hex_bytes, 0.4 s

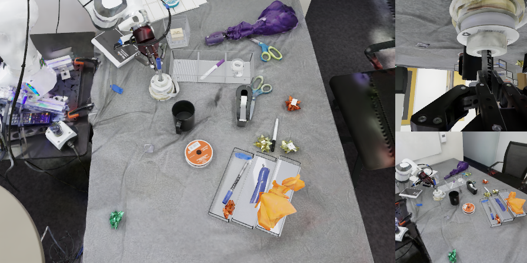R -149 1042 795, 38 50 -78, 89 3 45, 13. Camera 1161, 0 89 46, 100 0 0

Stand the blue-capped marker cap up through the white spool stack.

82A7FF815800800800F6C
